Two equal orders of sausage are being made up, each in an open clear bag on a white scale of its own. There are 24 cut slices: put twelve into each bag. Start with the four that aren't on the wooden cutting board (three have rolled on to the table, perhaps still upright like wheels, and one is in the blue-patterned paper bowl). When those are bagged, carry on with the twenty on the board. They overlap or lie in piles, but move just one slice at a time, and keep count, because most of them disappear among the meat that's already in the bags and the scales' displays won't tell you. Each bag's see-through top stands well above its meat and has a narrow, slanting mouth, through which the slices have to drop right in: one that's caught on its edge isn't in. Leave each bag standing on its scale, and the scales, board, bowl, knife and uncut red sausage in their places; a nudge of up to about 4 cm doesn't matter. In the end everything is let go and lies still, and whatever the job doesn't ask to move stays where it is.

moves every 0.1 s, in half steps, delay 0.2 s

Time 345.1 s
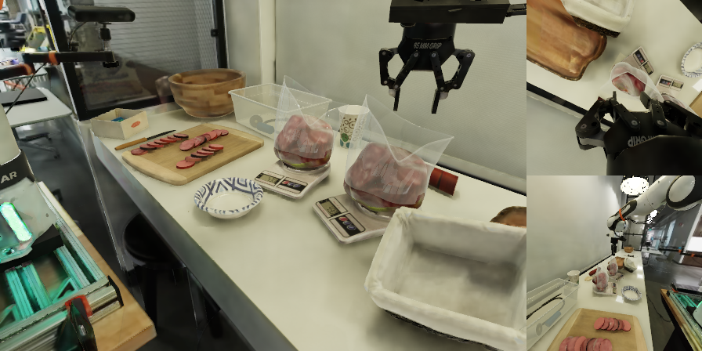C528 R563547392501600502406500535059e445455384

R297502604492506506500
R292532605491508504500
R306548596490510502500
R318552589490512502500
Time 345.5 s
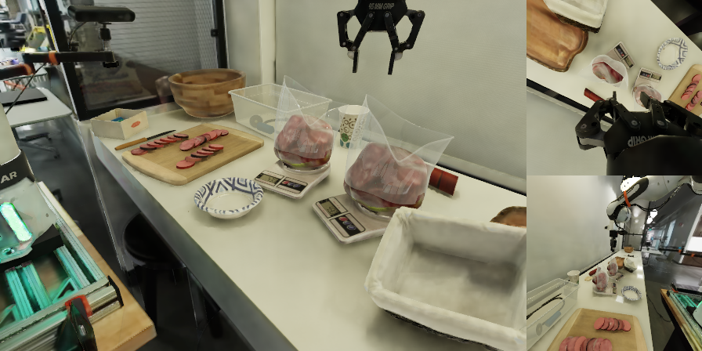C528 R544537408499600501407499536059e431442384

R333556586488512501500
R345558585490514500500
R351558588489514498500
R357556589487514499500
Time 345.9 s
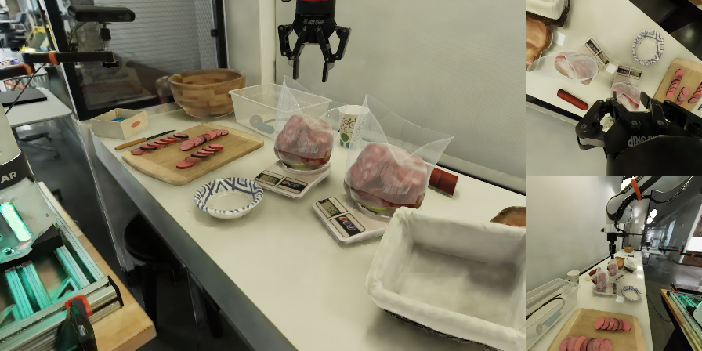C528 R519543425495600498408497539059e418435385

R361552591487514499500
R367550596487516499500
R376556598487516499506
R383562597487516499506
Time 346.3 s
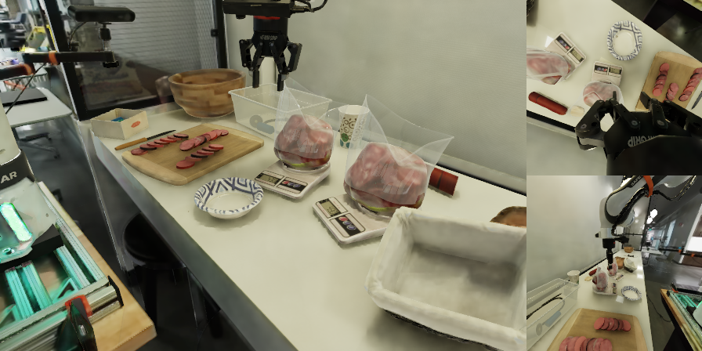C528 R497551443493600493410496544059e412433387

R396582595489514498506
R408604595488514496500
R415628592487514499500
R423642591487514499500
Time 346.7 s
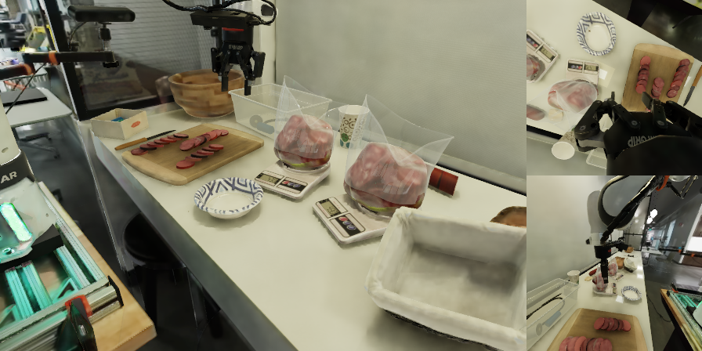C528 R478559460490599490413497549066e410435393

R435644588490512500500
R443640586492512499500
R468622562494510499500
R489606540496508498500
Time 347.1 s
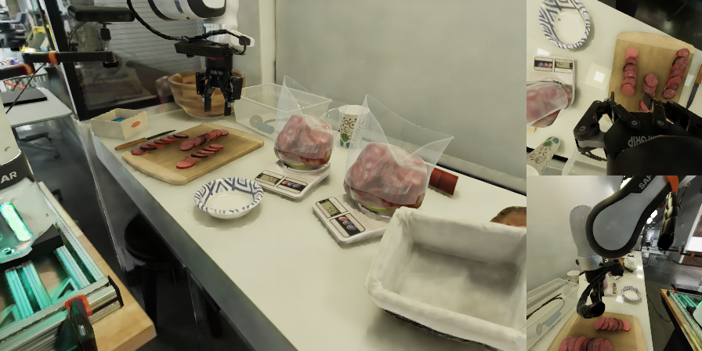C528 R463577473489598486415498552066e413441404

R511562512496506498500
R527522493498506497500
R526500492499506498500
R521494492
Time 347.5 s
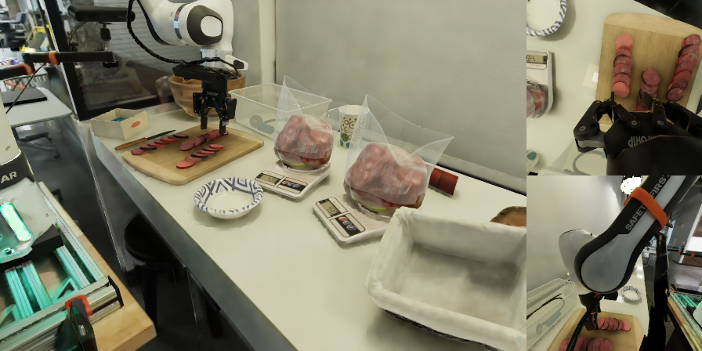C528 R459590479488598484416499553066e416448413

R513496491
R506500491
R503500490
R501500492
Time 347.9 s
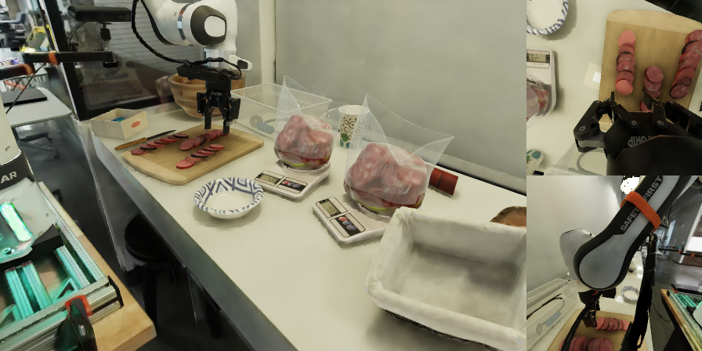C528 R462590479489598485416499555066e417449413

R500500493
R498500494
R495500496
R495500496
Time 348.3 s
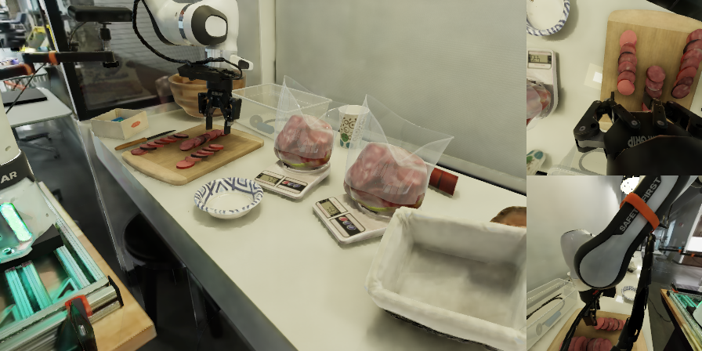C528 R463590478489598485417499556066e417449413

R495500496
R498500497
hold
hold
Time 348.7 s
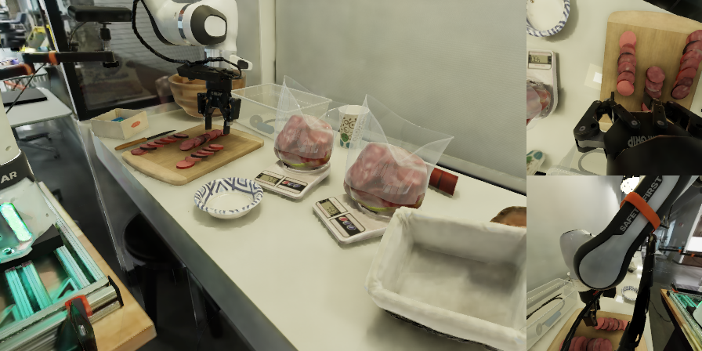C528 R462590478489598484417499555066e416449414

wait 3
R495518496
R494534495
R491548494
R494560499
R499560506
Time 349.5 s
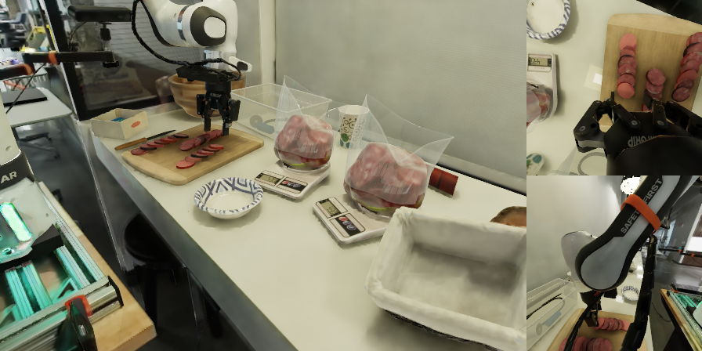C528 R461591476488598483417499555066e417449414

R502556510
R504542512
R506532515
R507522517
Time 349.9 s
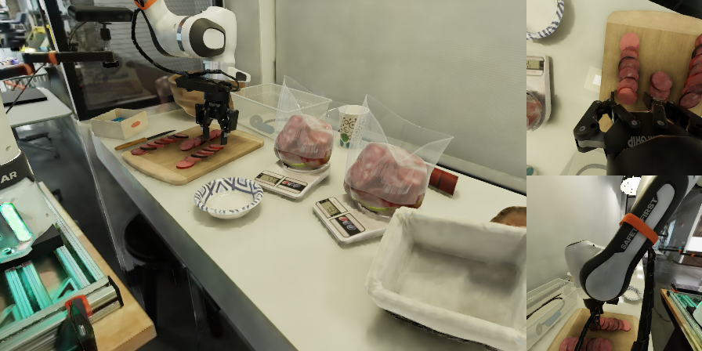C528 R460597474488598482417500556066e418451416

R507516517
R507514517
R507514517
R507514517
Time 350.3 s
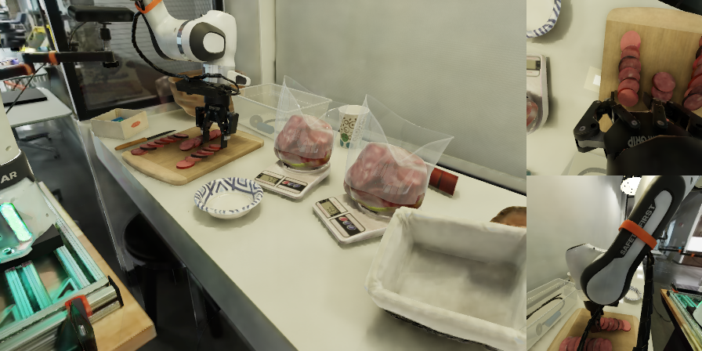C528 R460599474488598482417500556066e418452417

R507514517
R505514514
R502510510
R501506509
R501502509
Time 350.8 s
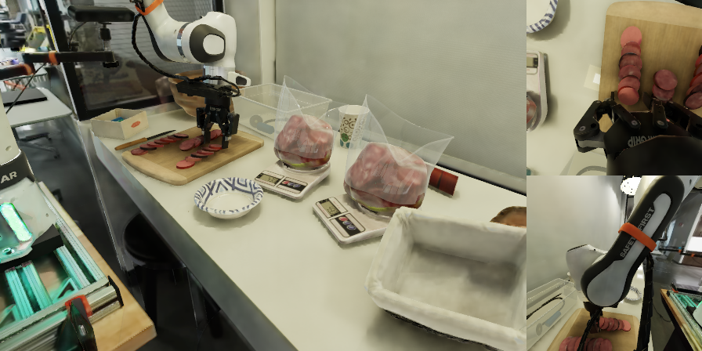C528 R461600475489598484417500556066e418452417

R502498506
R502498503
hold
hold
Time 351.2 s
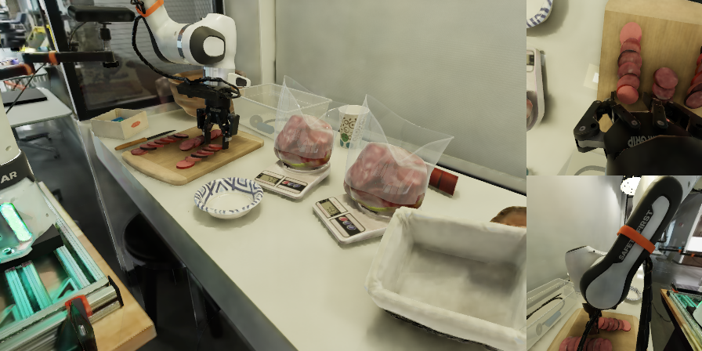C528 R461601477489598484417500555066e419453418

hold
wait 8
R499498498499500498460
R499498498499500498460
R499482498499500498460
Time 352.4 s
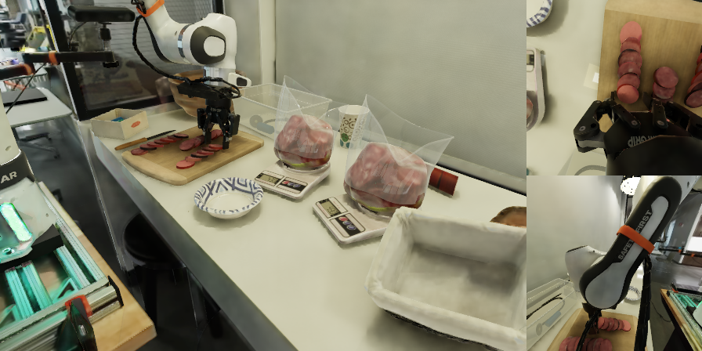C528 R461601477489598485417499556065e419453418

R499466498499500498460
R511428488499498498460
R523394477499498498460
R543386457499498498460
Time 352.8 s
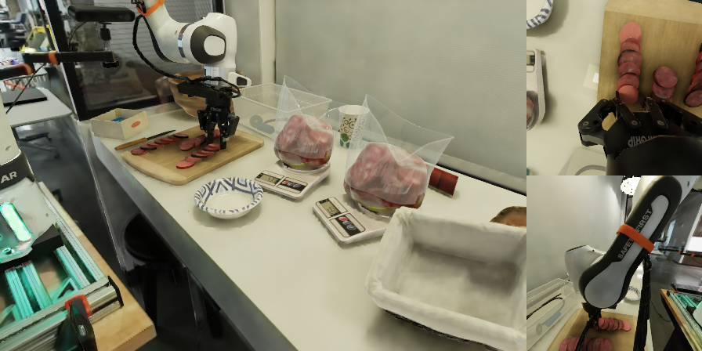C528 R461600477489598484417499556047e419453418

R564390438
R560418436
R546446441499494498490
R522472458499492498490
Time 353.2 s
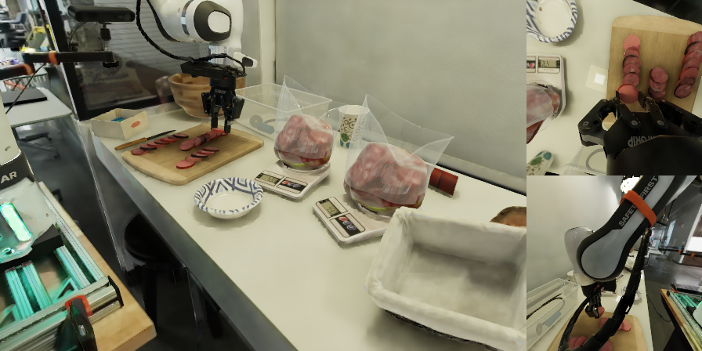C528 R467586474488598484418499558047e417447411

R504486470499492498490
R495492479499492498490
R496494481499492498490
R497492482500492497490
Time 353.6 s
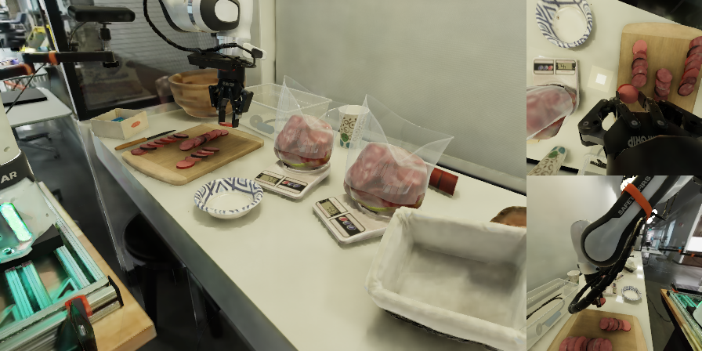C528 R472582470488598485419499558047e417445408

R498492484500492497490
R498490487500494497490
R500492490
R501494494
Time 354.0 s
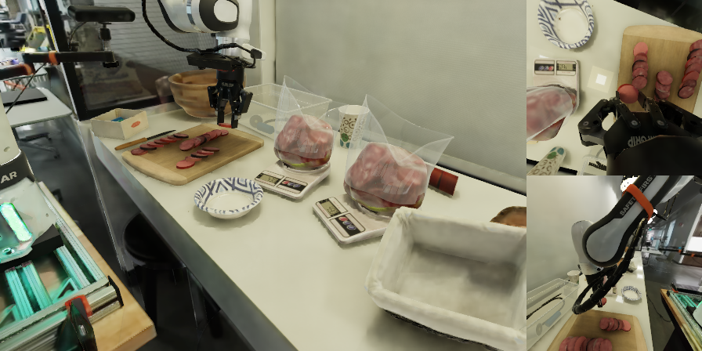C528 R471582468488598484418499557047e417444407

hold
R502502503
R503504505
R503506505
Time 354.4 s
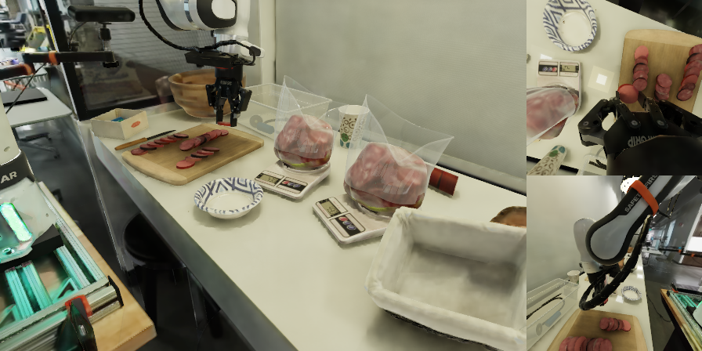C528 R471580467489598484417500556047e416443406

R502504503
R502504503
R502504503
R502504503
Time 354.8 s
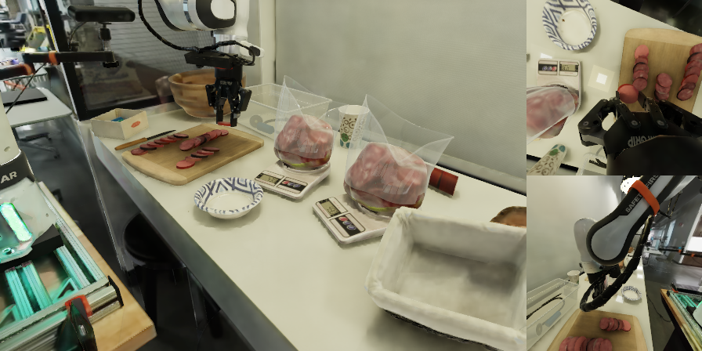C528 R471580467489598484417500555047e416443406

R502504503
R502504503
R502504503
R502504503
R502504503
R502502503
hold
R502498503
R502498503
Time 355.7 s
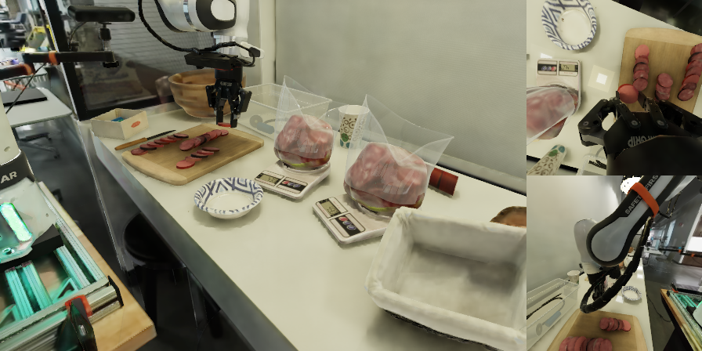C528 R471581467489598484417500555047e416443406

hold
hold
hold
hold
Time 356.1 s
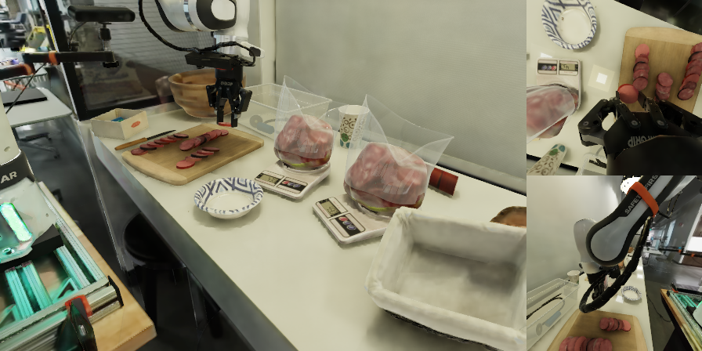C528 R471581467489598484417500555047e416443406

hold
R523460459
R547420421500498500490
R572378376502496499490
R585344342504492499490
R585350332507490500490
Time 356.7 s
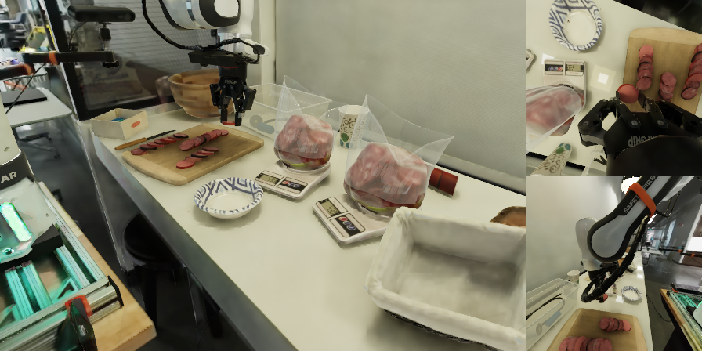C528 R476577464490598484417501556047e416442403

R578372330509486499490
R578406340510484498490
R581434347509482499490
R589446359509482499490
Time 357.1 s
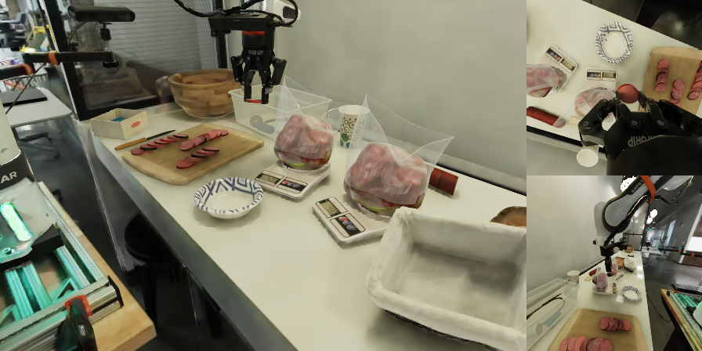C528 R495557441493599487416501554047e413435390

R597448368509480499490
R611442383510480498490
R621434395512482499490
R632436407513484501490
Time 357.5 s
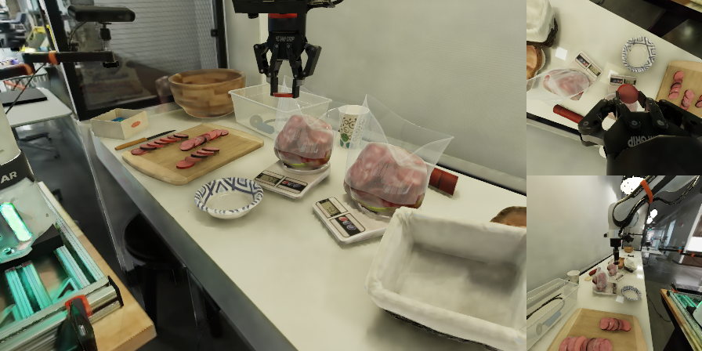C528 R511549419497599491412502548047e413433382

R644442416513484501490
R655462425510484500490
R667480431508484501490
R671514441507486503490
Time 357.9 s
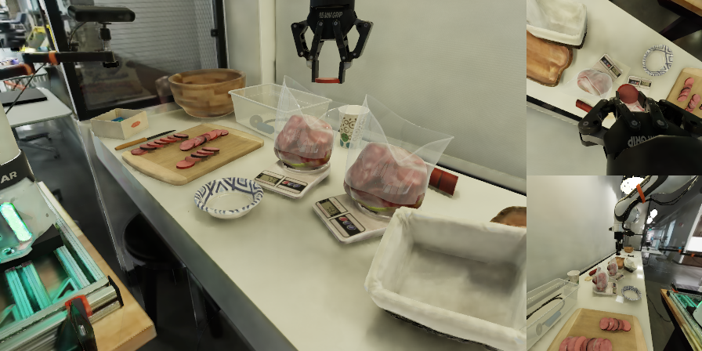C528 R530538402500600496409502542047e419435380

R677540446505488504490
R658576460505492504490
R637602472503494505490
R589614494503494505490
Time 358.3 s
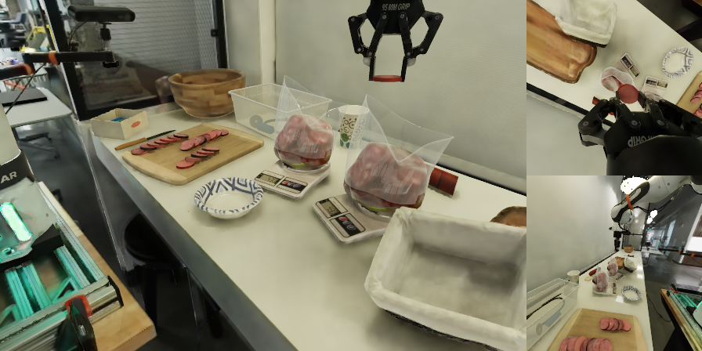C528 R553537391502600498408502539047e434445383

R547616508505494504490
R514590520507494503490
R497564524507496500490
R495520518508496497490
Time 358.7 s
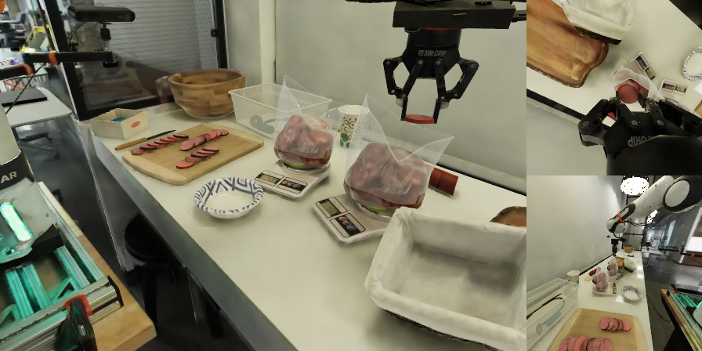C528 R565553387499600497408501538047e448459385

R495492513508498497490
R494482509508498497514
R494484509508498497512
R493486507509498499512
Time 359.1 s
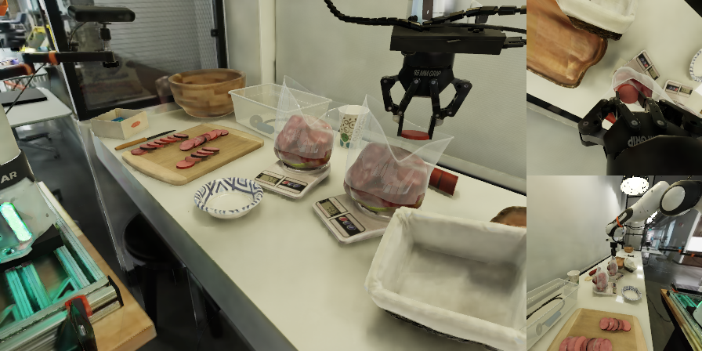C528 R565561389499600496407500537047e450462386

R493490507509498499505
R493492507509498499500
R493492507509498499500
R492492506506498498500
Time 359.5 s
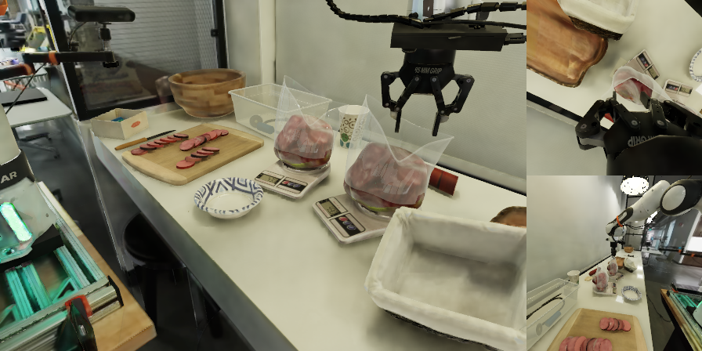C528 R565560389499600496407501537059e450461386

R492494503
R491498501
R494500502
R496502501
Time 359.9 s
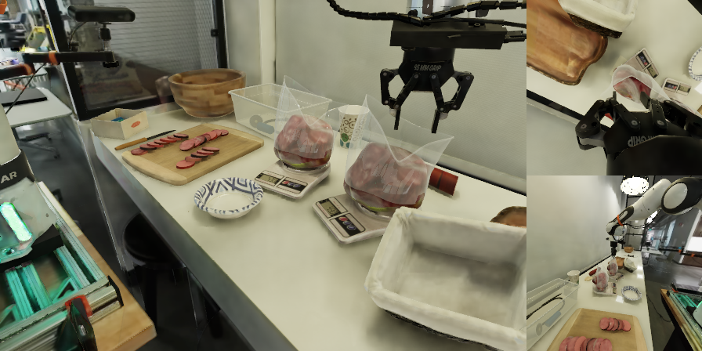C528 R565558390500600499407500536059e449460385

hold
hold
hold
hold
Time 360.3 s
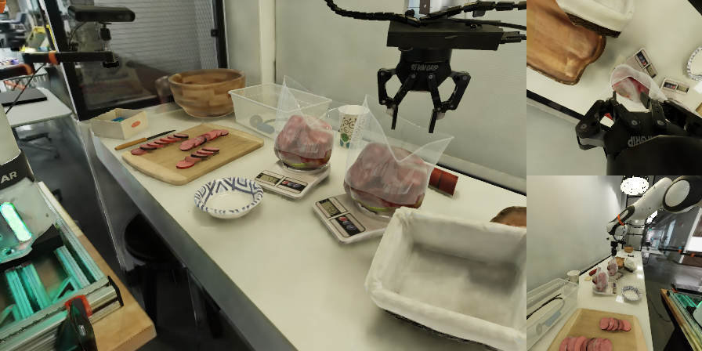C528 R564559390500600500407500536059e448459385

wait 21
R497454500
R492406503
R462376519
R427362535
R365396566
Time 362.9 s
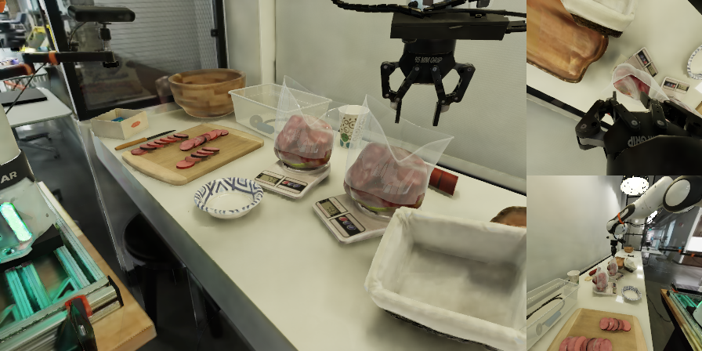C528 R565556390501600500407501536059e448459385

R314438590499504506500
R283490602499506508500
R276522602497508507500
R287544594496508505500
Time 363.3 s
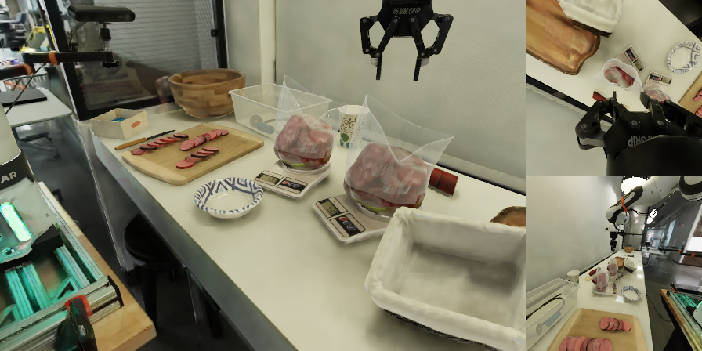C528 R553538401501600499406502535059e436447385

R298552589495510503500
R311560587495512503500
R323564586494512502500
R331562587494512502500
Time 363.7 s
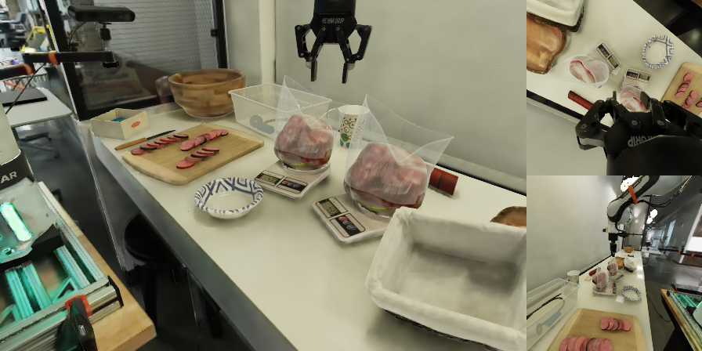C528 R527543418498600496408499538059e421437385

R336560586494514502500
R343558589492514503500
R347554591491514501500
R355556593491514501506
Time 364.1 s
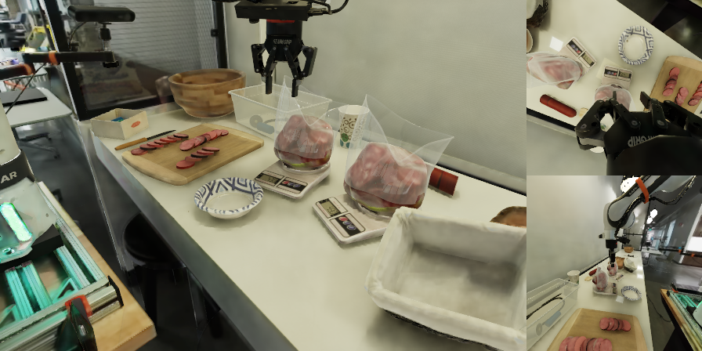C528 R507552431495600493410498543059e414434386

R359560595491514501506
R369572592491514501506
R379586593491512501500
R386600592491512501500
